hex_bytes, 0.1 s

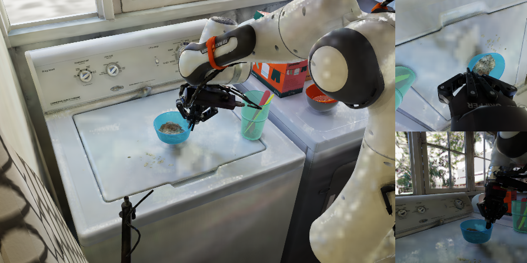R -17 704 920, -24 97 -1, -97 -24 -7, 3. Camera 774, 0 62 79, 100 0 0

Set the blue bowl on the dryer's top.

800800800800800800FF3
